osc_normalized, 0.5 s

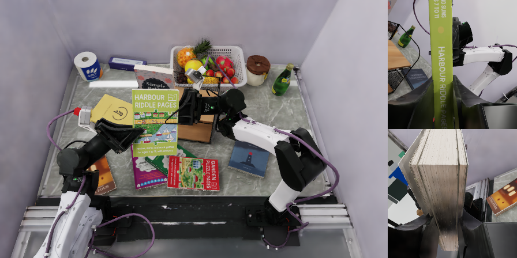R 223 58 343, -17 96 22, 72 28 -64, 22. L 186 149 343, 56 -76 32, -72 -27 64, 22. Camera -185 2 969, 51 -2 -86, -1 -100 2

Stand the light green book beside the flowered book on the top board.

[-0.002, 0.004, -0.007, -0.002, 0.003, 0.003, 1.00, -0.015, 0.018, -0.014, 0.001, 0.000, -0.006, -0.24]
